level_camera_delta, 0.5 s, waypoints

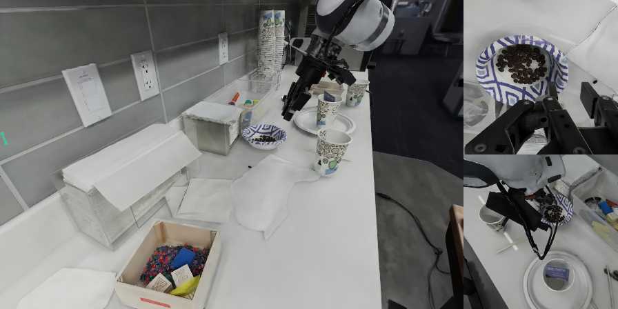R 164 285 660, -38 92 -6, -3 -7 -100, 32. Camera 413, -1 54 84, 100 1 0

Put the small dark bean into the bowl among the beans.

R380565401501527454499
